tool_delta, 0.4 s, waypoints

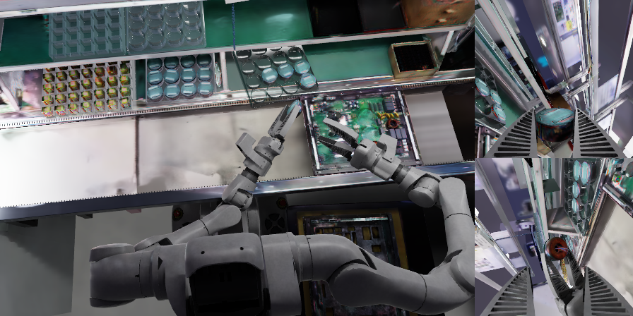R 259 1058 446, -78 15 60, 0 97 -25, 81. L 158 1077 529, 54 -20 82, 31 -85 -42, 59. Camera 1252, -2 95 32, 100 2 0

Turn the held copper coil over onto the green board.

R482490514513502513501 L506530482484512487493
